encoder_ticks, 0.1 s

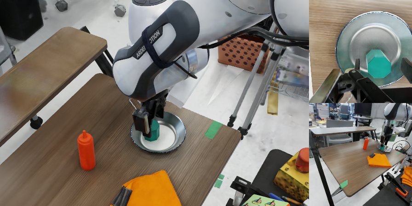R joints -9 42 -6 -106 7 146 -28, 606 -164 49, -2 0 -100, -15 99 1, 66. Camera 218 393 813, 40 -58 -71, -82 -57 0
1942,2525,1980,846,2124,3712,1729,66

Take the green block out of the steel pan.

1942,2552,1982,862,2132,3735,1736,66
